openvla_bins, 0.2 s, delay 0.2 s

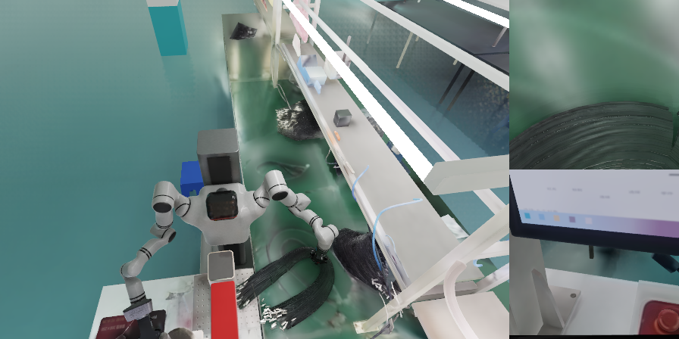R -398 710 988, 32 95 -8, -92 29 -26, 66. L 326 489 1326, 2 66 75, 94 25 -24, 0. Camera 1341, 0 -69 -72

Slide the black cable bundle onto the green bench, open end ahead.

128 128 128 128 128 128 255 128 130 129 128 128 128 0
